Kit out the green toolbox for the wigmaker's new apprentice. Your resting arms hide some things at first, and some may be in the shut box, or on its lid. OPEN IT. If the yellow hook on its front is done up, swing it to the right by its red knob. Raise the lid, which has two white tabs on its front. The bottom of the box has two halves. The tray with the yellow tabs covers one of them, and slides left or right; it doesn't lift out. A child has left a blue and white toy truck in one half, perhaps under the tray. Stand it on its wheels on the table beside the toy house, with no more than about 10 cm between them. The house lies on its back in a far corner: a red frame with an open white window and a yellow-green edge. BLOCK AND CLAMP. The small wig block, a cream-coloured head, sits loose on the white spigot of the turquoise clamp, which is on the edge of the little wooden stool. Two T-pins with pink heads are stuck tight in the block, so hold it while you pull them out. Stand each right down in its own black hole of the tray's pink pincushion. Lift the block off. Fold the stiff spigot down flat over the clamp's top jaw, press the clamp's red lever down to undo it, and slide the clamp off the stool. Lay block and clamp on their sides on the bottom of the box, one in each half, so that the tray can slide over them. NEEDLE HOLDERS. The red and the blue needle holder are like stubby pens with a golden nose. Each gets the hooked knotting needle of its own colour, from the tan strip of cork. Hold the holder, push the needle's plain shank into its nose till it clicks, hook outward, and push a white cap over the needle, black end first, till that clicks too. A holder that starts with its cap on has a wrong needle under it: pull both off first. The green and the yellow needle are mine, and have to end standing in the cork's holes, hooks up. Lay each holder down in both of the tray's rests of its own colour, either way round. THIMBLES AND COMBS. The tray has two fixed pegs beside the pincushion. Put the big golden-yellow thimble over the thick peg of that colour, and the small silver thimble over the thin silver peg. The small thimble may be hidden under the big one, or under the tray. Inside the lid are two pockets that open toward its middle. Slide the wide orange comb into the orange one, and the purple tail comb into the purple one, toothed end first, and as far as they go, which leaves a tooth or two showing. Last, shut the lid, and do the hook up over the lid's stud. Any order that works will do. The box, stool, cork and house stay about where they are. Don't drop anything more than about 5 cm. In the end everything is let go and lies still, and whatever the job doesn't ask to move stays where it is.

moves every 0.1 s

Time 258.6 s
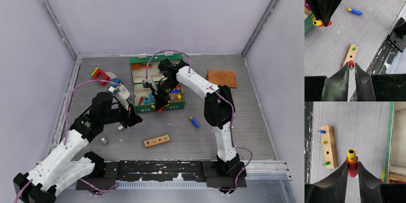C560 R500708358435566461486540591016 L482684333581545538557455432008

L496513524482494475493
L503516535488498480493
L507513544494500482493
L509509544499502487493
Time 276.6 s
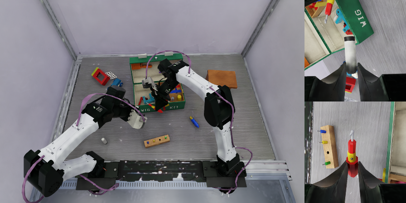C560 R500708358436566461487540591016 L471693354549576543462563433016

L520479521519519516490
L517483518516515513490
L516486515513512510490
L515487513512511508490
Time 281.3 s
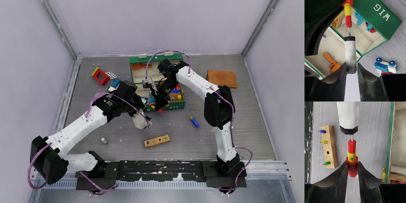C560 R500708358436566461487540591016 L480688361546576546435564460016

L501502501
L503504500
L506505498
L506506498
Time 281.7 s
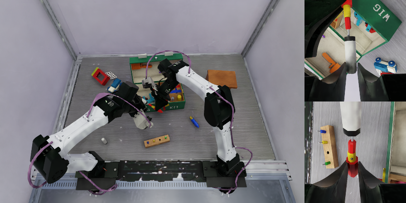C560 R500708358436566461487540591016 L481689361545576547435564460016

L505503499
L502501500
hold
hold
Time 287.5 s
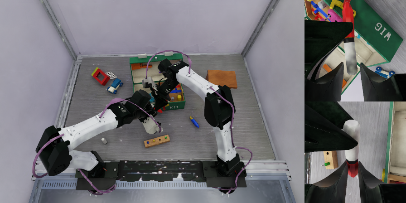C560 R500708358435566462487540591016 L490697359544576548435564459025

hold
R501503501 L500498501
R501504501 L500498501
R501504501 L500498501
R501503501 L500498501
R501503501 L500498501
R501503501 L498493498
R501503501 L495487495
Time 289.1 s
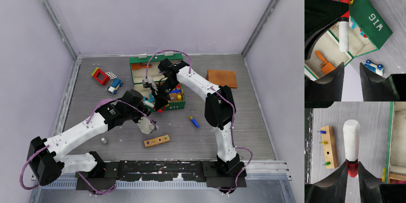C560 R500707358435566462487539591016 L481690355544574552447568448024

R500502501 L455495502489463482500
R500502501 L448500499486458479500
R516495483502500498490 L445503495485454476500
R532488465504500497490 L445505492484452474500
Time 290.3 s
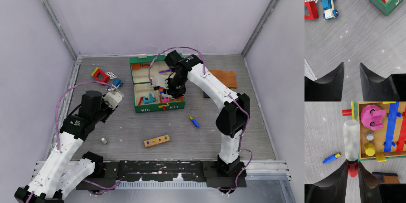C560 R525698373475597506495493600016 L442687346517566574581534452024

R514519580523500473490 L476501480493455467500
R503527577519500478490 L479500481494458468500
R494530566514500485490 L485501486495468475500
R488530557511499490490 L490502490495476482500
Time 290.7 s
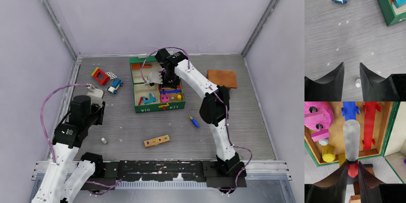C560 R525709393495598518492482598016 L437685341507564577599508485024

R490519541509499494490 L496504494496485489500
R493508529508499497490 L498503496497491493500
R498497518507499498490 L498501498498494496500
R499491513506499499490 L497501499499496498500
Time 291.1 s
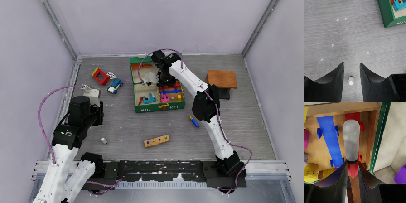C560 R523715400498598520492479598016 L437686340506565576600500492024

R500490510506499500490 L497501500499496499500
R501493508504499499490 L497501500499497500500
R502496506503499499490 L497501500
R502496506503499499490 L497501500
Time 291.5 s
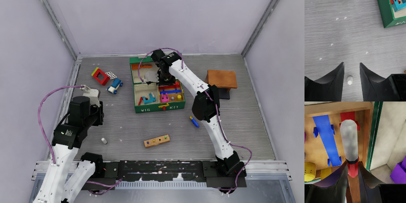C560 R522714401498598522491478597016 L437686340506565576600499493024

R501496506503499499490 L498500500
R500496505503499499490 L498500501
R499496504
R499497503 L499499501
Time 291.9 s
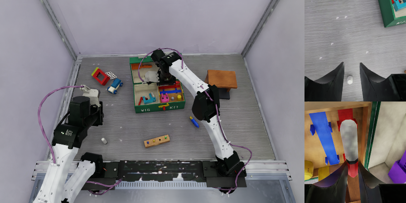C560 R523713402499597524490477597016 L437687340505566575600499494024

R499498503 L499499501
R499498502 L499498501
L499498501
hold
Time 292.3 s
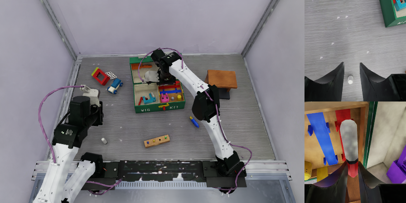C560 R523713402499597524490476596016 L436687340505566575600499495024

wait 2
R501504499501502503490 L500498501
R502510499501503504490
R502512497501503504490 L501498500
R500503499502503504490 L501498500
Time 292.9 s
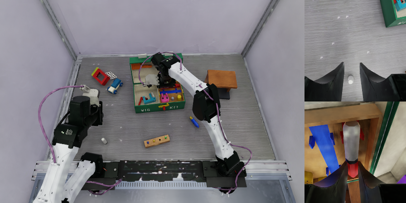C560 R523720402501597523490477597016 L436687340504566575600499495024

R499491502504503505490 L501498500
R499488501503503505490 L501498500
R500489499502503504490 L501498500
R500489499502503504490
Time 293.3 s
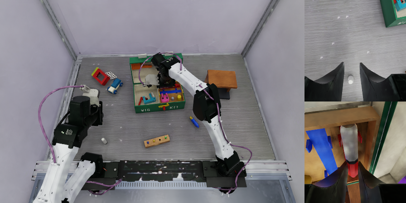C560 R523720402500597524490476597016 L436687340504566575600499495024

R500488499502503504490 L501498500
R500489499502502504490
R500489499502502504490 L500498500
R500489499502502504490
R500490499501502503490
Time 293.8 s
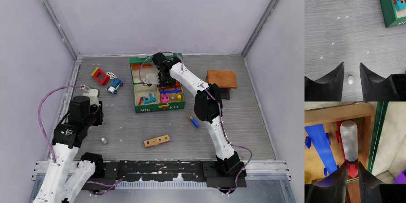C560 R523718402497596526492473596016 L436686340504566575600499495024

R500495498
R500501497
R500504497
R501504498
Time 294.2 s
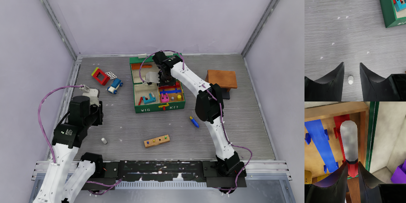C560 R523717402496596527494473596016 L436686340504566575600499495024

R501504498
R501504498
R501504498
R501504498
R501503498
R501503499
R500503499
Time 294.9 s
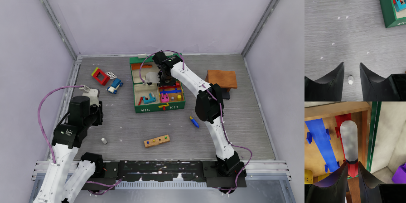C560 R523717402496596526494473596016 L436686340504566575600499495024

R500503500
R500503500
R500503500
R500503500
R499503500
R500502501
R500502501
R500502501
R500502500
R500502500
R500505500
R500507500500500498490
R500507500
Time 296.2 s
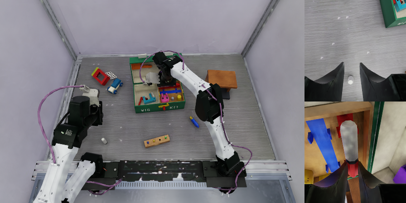C560 R523717402497597526494474596016 L436686340504566575600499495024

R500505501
R500504502
R500503502
R500505502
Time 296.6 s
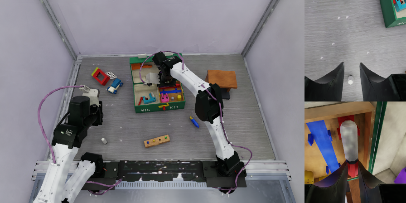C560 R523718402497597525494475597016 L436686340504566575600499495024

R500507502
R500508502
R500510502
R500507502
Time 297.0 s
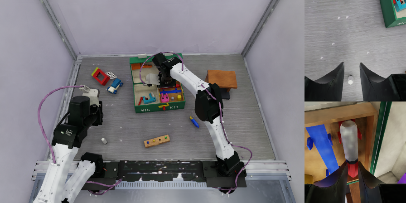C560 R523720402497597525493475596016 L436686340504566575600499495024

R500504501
R500503501
R500502501
hold
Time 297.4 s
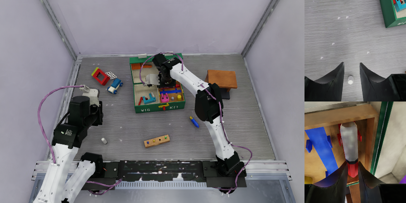C560 R523721402497597526494474596016 L436686340504566575600499495024

hold
R500501501501500500514
R500502500501500500507
R500501500501500500506
hold
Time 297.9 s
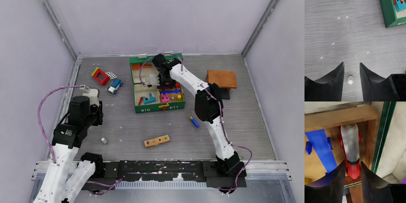C560 R523721402498597526493474596023 L436686340504566575600499495024

hold
hold
hold
hold
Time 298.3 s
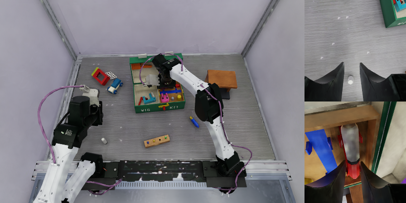C560 R523721402498596526493474596023 L436686340504566575600499495024

hold
R500488500
R500477500
R506460492
R511445484500501501500
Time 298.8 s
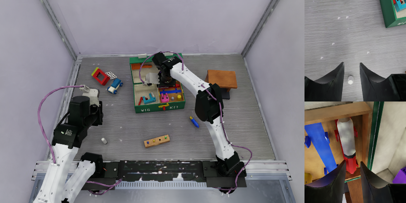C560 R523717402497596527493473596023 L436686340504566575600499495024

R525441465499505502500
R536432452499509504500
R545438440501518509500
R549451436501527514500
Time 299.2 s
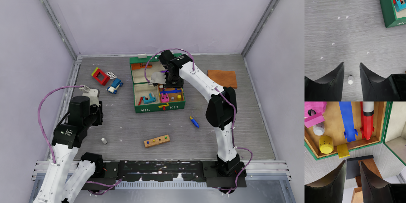C560 R534703388498597526502474597023 L436686340504566575600499495024

R545482439500534518508
R536504448500539521508
R522521460500540522506
R513527468501539523500
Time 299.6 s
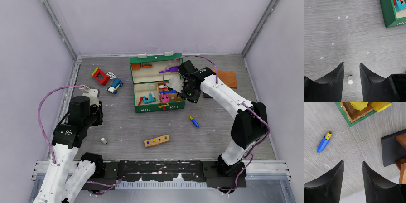C560 R549706368494597525538479590030 L436686340504566575600499495024

R507528474502539524500
R504528476503539524500
R502528480503537523500
R499529483503534523500
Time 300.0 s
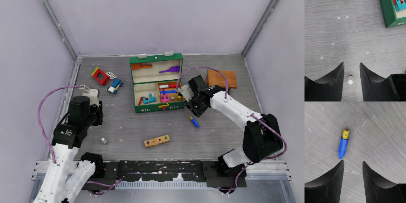C560 R555719355488595527571489570030 L436686340504566575600499495024

R495525492503526519500
R492520500504519515500
R489508508505512511500
R489502511505508509500
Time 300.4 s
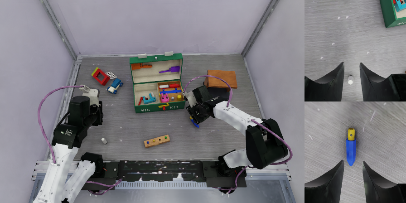C560 R555728351483594530583497556030 L436686340504566575600499495024

R491496510504505506500
R493494509503503505500
R495494507502502504500
R496494505501501503500
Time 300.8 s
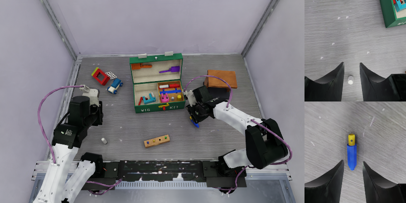C560 R554728353481593533585498553030 L436686340504566575600499495024

R496494504
R496495503
R497495503
R497495504
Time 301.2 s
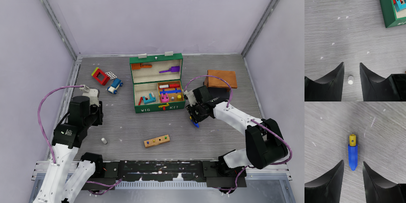C560 R554728352480592533585499553030 L436686340504566575600499495024

R498495504
R498495504
R499496503
R500498501
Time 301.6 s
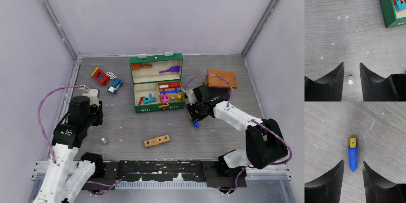C560 R553727354479592534585500553030 L436686340504566575600499495024

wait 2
R500506499
R500513498
R500519498
R500524498
R501526496
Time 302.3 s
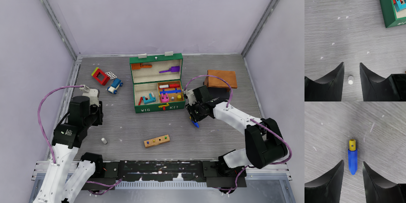C560 R553729354479591535585500553030 L436686340504566575600499495024

R501524496
R500519497
R500517497
R501515497
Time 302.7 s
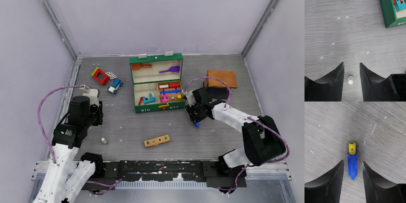C560 R553732354479591535585500553030 L436686340504566575600499495024

R501515495
R502514495
R502513494
R502513494
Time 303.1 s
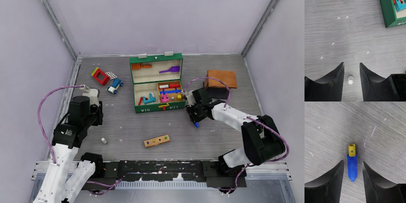C560 R553733355479591536585499552030 L436686340504566575600499495024

R502512493
R502512493
R502511494
R501506497
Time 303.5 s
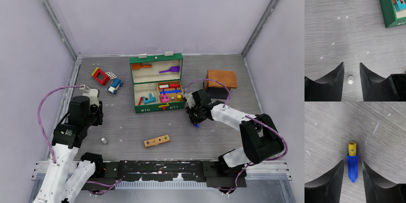C560 R553735353480592533585500553030 L436686340504566575600499495024

hold
hold
hold
hold
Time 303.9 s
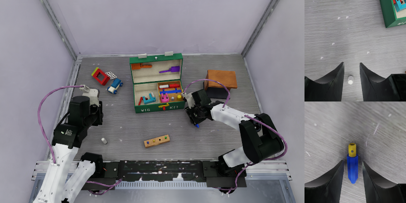C560 R553736353480592534585500552030 L436686340504566575600499495024

hold
R501500500500501500469 L518513493497515502500
R501500500500501500469 L536525485494530504500
R501500500500500500480 L551537478492543505500
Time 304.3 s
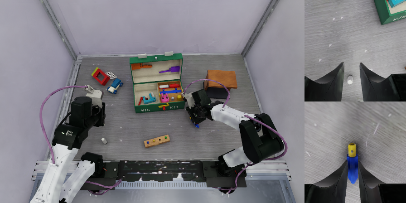C560 R553736353480592534585500552016 L441688338513566574598502481024

R500500499500500500484 L557548474490549506500
R500487499500500500484 L559550474491551506500
R500473499501500500484 L562546476493553505500
R485456499508491505490 L566542478495553503500
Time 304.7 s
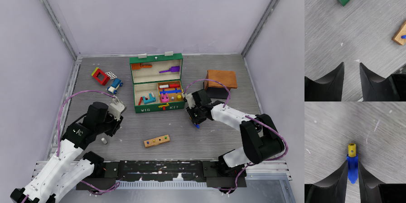C560 R554734352480592533585500552016 L457700331540575553577505436024

R468440501517483511490 L567540478496553502500
R447433503525473517490 L564535479497548500500
R433432503528466520490 L560530480498544498500
R427439506529464521490 L551524482499537496500
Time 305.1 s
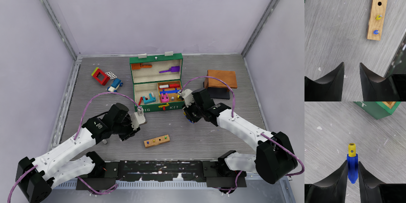C560 R540717353459580544573499569016 L474711326554580526540503408024

R423443510530464521490 L544520482499531495500
R422445513531466521490 L536515483499525495500
R420444514532467521490 L531514483498522496500
R424449514531470520490 L525513484497518497500
